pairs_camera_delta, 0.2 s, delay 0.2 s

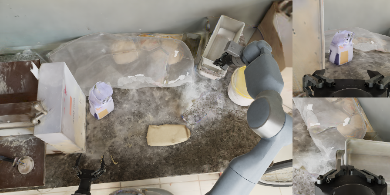R 335 -168 1218, -29 0 96, 43 -90 12, 5. L -251 265 1159, 9 -79 60, 100 7 -6, 103. Camera 1272, -1 -39 -92

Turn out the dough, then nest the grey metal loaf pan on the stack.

R: position x=+3 y=-2 z=+2 rotation rx=+0.4 ry=+0.4 rz=+0.0 grip=-5
